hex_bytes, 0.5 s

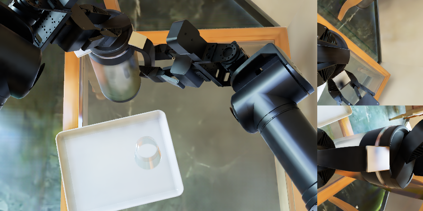R -22 893 370, -74 62 26, 33 0 94, 26. L -97 777 400, 49 79 37, 60 1 -80, 32. Camera 1096, 0 96 29, 100 0 0

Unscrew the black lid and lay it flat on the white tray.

800800800800800800FFF8027EA7FCAAD86A4B0FFF
